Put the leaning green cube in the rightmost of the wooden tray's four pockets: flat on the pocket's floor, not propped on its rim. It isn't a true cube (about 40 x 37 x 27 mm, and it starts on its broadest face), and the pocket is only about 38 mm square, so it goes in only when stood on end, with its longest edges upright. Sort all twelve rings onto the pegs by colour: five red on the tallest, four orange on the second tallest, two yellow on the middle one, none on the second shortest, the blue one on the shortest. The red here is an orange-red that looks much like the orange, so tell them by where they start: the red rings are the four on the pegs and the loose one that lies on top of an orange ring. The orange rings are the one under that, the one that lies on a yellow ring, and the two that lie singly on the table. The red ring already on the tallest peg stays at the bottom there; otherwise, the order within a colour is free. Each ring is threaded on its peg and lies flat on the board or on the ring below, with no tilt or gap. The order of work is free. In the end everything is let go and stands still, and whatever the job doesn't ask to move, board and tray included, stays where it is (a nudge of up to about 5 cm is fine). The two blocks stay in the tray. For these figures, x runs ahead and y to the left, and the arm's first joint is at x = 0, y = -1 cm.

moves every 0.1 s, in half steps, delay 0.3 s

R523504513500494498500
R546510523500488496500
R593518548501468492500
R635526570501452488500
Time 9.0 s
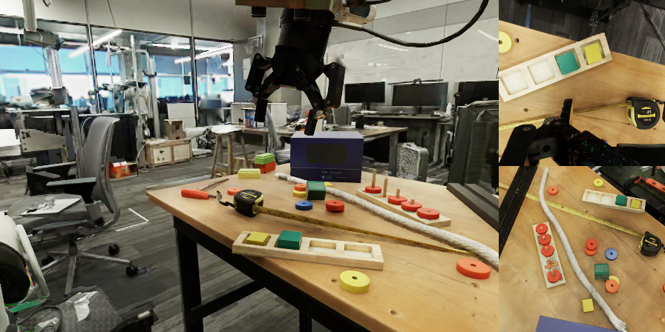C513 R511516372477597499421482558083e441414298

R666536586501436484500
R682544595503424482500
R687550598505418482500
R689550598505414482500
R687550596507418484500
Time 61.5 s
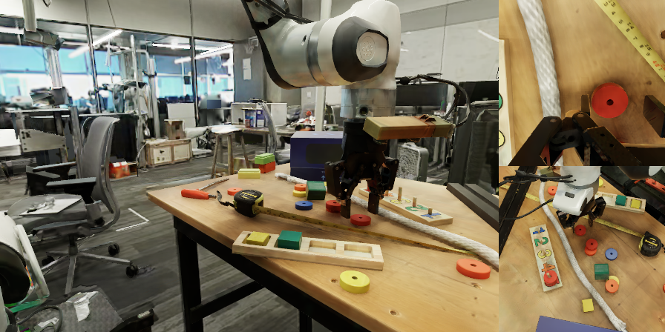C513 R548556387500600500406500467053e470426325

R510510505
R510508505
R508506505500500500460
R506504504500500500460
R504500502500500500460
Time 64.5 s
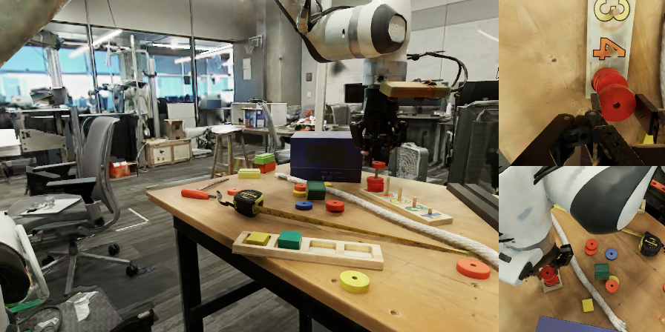C513 R572541430500600500403500474036e487452347

hold
hold
hold
hold
hold
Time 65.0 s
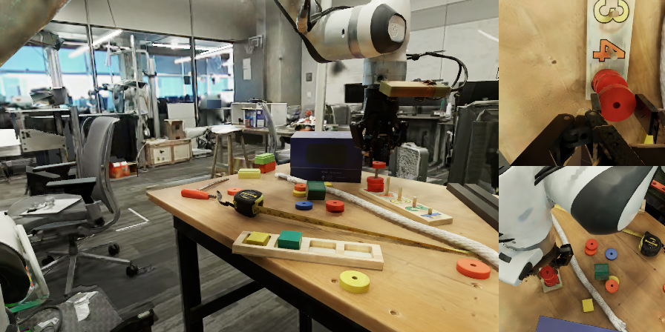C513 R572541429500600499403500474036e487452347

R498506498
R498510498
R498514498
R498516498
R498516498
R500514500
R502510502
R504512504
R504512504
R504514504
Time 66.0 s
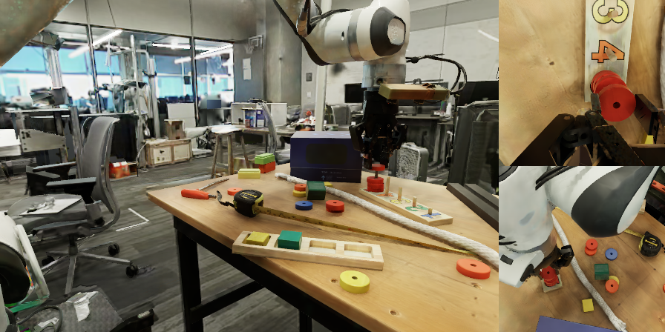C513 R572542429500600499403500474036e487453347

R504514504
R504514504
R504514504
R504514504
R504514504
R504512506
R504502506
R502492504
R502488502
R500488502
R498488500
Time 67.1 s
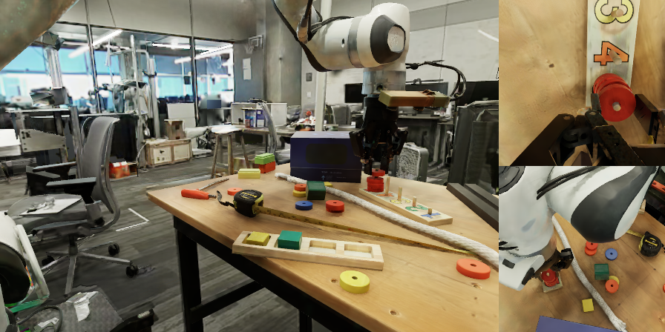C513 R572546429500600499403500475036e488454348

R498490500
R498492498
R496496498
R496498498
R496500496
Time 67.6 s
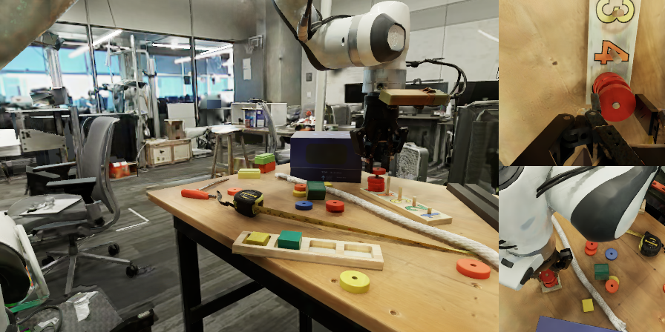C513 R573544430501600500403501475036e488454348

R496502496
R496502496
R492516493
R485530487
R487528489500500502517
R490520493500500500517
R494508496502500500517
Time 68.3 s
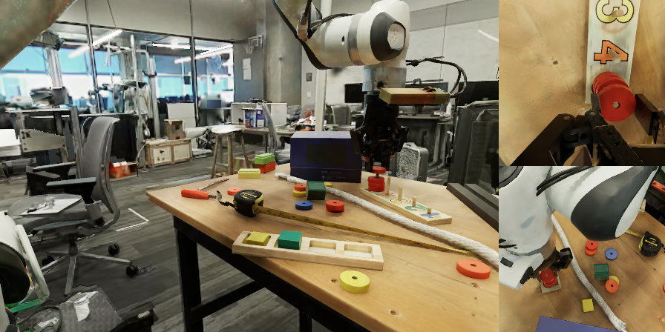C513 R572545429500600499403500474036e488454348

R496502498502500500511
R496478498
R494458496
R460446466
R426442437
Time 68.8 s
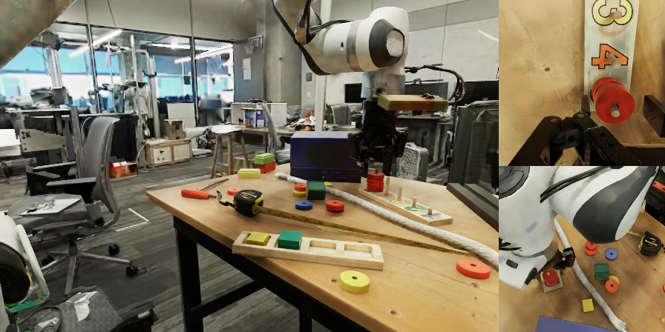C513 R571547428500600499403499474053e487452347

R390458405500502502500
R366472386
R358502379500504500500
R356524377
R383554399
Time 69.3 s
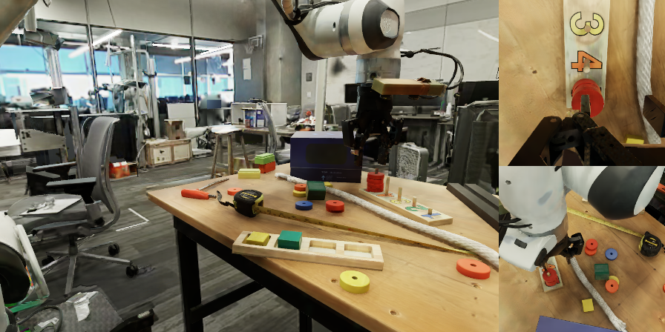C513 R564539422500600499403500474053e481442342

R411572424502506498500
R447570455502506498500
R473562480502506498500
R490536497502506498500
R498516506502506498500
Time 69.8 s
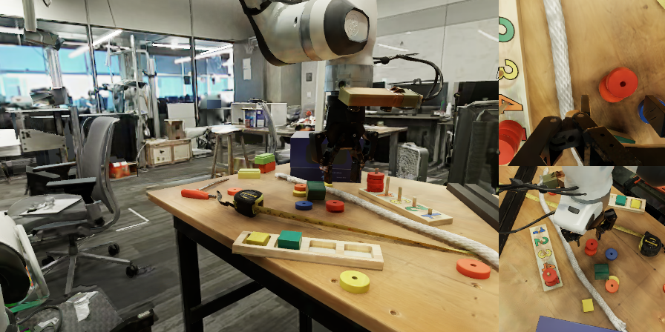C513 R543548403499600499403499474053e469427330

R503504512504506498500
R505502514504506498500
R505502512502506498500
R505502510
R503502510
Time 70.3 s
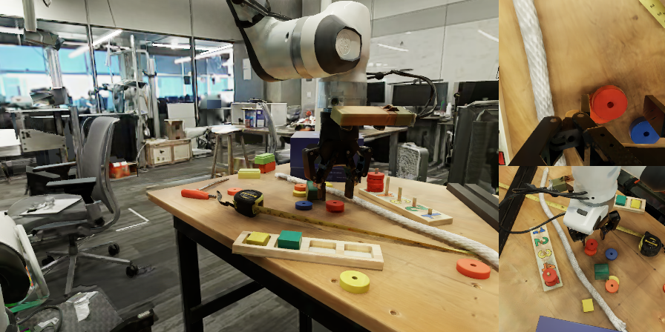C513 R541552401499600499403499475053e468427329

R503502508
R502502506
R502504504
R504504502
R504504502
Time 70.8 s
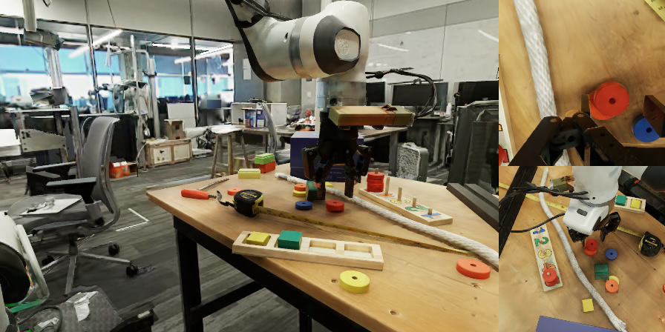C513 R541552402500600500403500477053e468427329

R504504502
R504502502
R504500502
R504498502
R504498502
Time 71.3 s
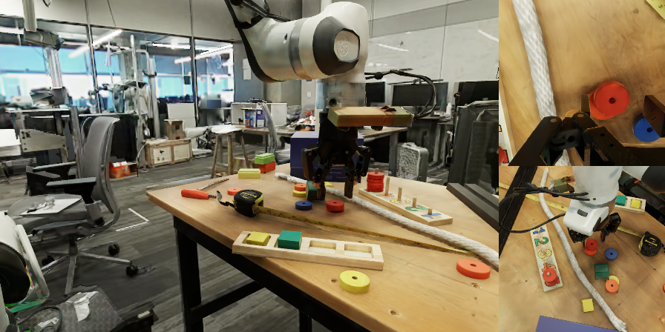C513 R541552402500600500403500477053e468427330

hold
hold
hold
hold
hold
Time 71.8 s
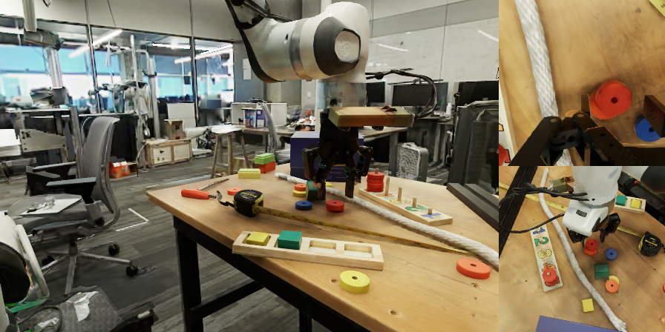C513 R542552403500600500403500477053e469427330

R498510500
R498520502
R498522502
R500522504
R500514504
R502506504
R502502504
R502498504
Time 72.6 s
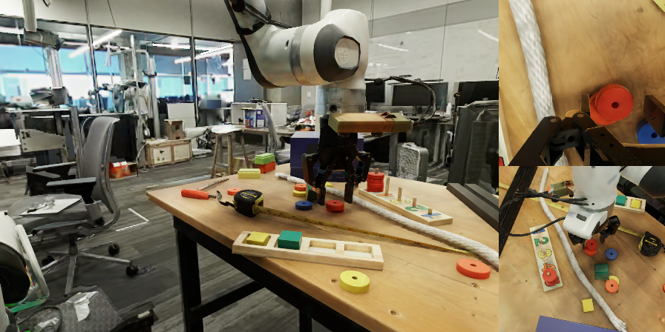C513 R541555403499600499403499477053e470428331

hold
hold
R500500502502500498460
R498502500502500500460
R498502500500500500460
R496502498500500500460
